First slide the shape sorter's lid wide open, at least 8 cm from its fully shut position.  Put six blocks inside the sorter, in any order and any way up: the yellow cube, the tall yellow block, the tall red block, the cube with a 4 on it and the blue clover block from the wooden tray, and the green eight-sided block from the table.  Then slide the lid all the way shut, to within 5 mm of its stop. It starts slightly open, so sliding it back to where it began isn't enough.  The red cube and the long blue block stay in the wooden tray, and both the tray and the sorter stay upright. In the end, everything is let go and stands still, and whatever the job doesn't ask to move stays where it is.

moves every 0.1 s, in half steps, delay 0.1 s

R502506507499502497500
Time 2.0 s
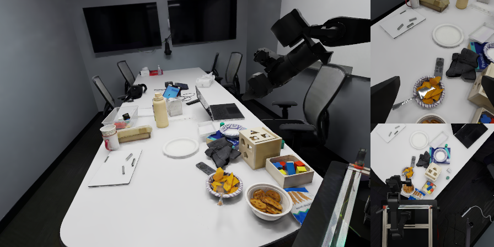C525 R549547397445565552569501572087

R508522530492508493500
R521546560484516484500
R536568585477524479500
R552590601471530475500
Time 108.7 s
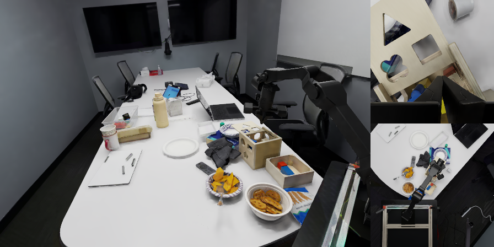C525 R586606467497597524597509477000

R496478511509464493500
R496480511509466493500
R497480509508468494500
R498490506505482498500
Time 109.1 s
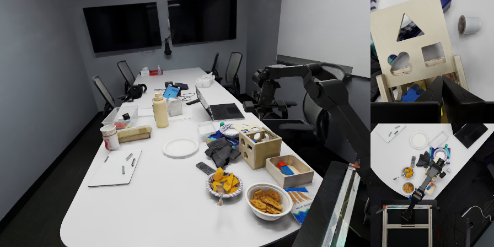C525 R585602469494596529600505502000

R497498501503494499500
hold
hold
hold
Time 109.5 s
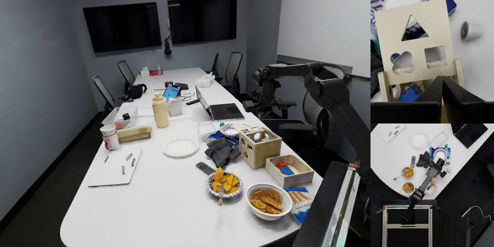C525 R585601469493595530600505508000

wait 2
R496522511501490498500
R490564528505472493500
R491574533505468491500
R494546517504482495500
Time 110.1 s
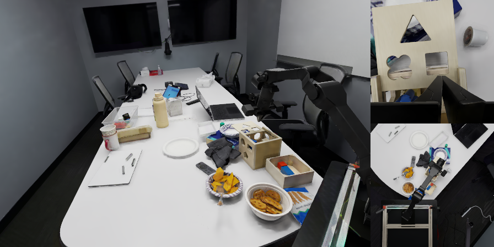C525 R584608473492595531598502519000

R498508506
hold
hold
hold
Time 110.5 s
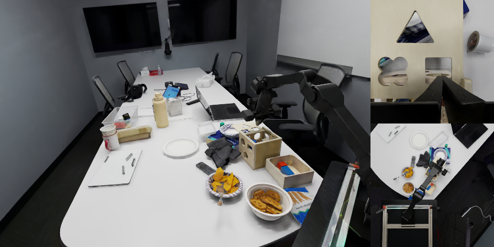C525 R584611474492594532597500524000

hold
R500514500496500499500
R499524502
R498530499494500498500
R498530499
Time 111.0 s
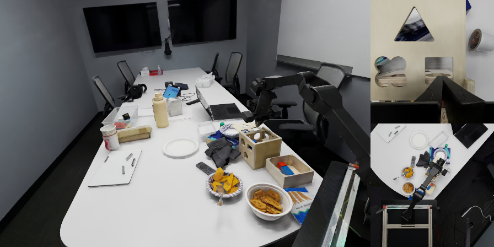C525 R583614474492595530597500524000

R498518499
R500512500
R503508491
R505504480
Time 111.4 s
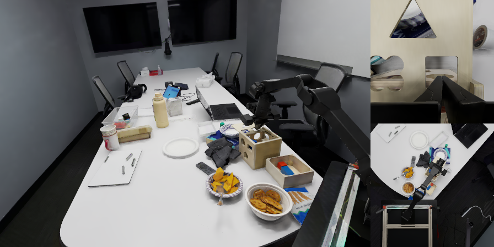C525 R583618474492595529597500524000

R506504477
R503510478
R506508477494500498500
R507506473490500499500
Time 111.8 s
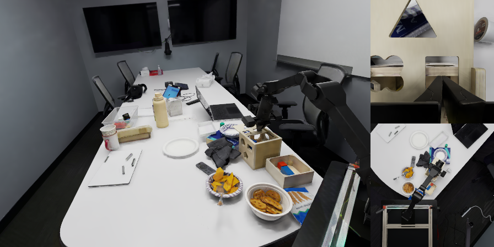C525 R584618470492595529597500524000

R509504467488500498500
R507502468488500498500
R506504470489500496500
R506504470489500496500
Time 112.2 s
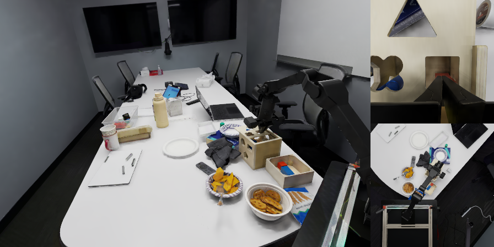C525 R586618464494597522597500524000

R509504469489500496500
R509504475492500499500
R507502475492500499500
R505504472490500499500
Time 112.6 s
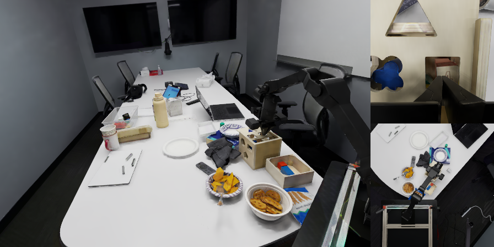C525 R587618459496599516597500524000

R509504469489500496500
R509504469489500496500
R509504469489500496500
R509502469488500498500
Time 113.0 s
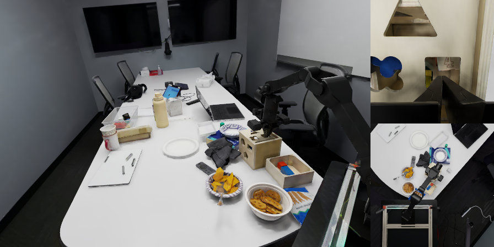C525 R588618453497600509597501524000

R507502468488500498500
R504504476492498497500
R504502489
R501502496
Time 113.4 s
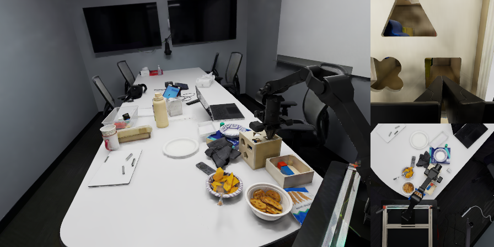C525 R590619448499600502597500524000

R499498502
R499496504
R499484504
R500476500
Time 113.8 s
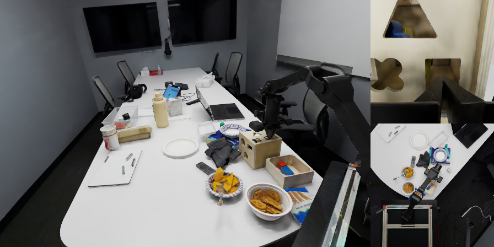C525 R589618448499600502597500524000

R500478500
R500476500500500500540
R500474500500500500540
R500470500500500500540
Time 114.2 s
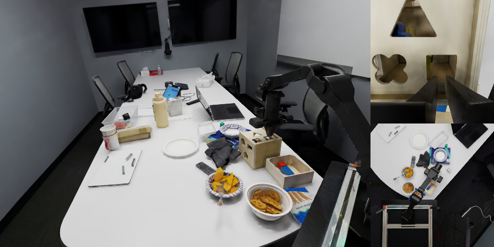C525 R589613448499600502597500524019

R500470500500500500540
R500470500500500500537
R500468500500500500526
R500468500
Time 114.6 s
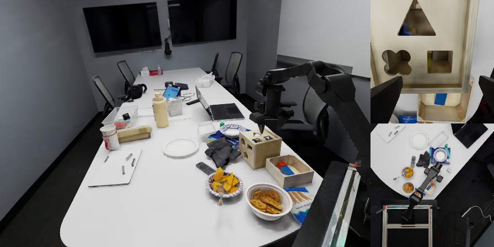C525 R589607448499600502597500524084

R500476500
R501490498
hold
hold
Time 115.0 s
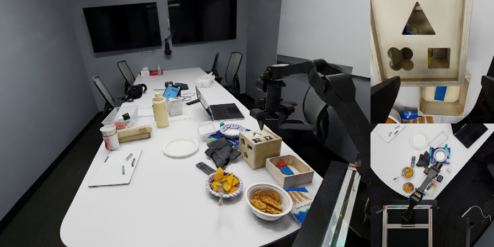C525 R589604448499600502597500524086

hold
hold
hold
hold
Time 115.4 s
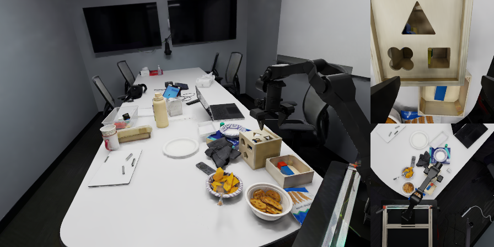C525 R589604448499600502597500524086

hold
hold
hold
hold
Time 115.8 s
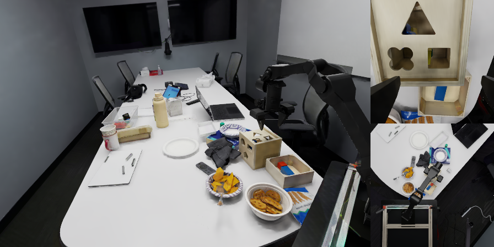C525 R589604448499600502597500524086

hold
hold
hold
hold
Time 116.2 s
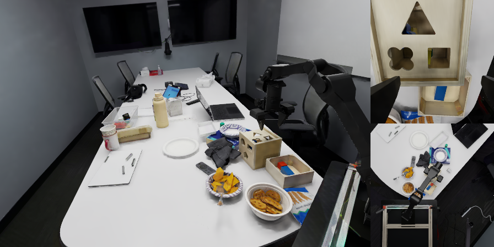C525 R589604448499600502597500524086

done
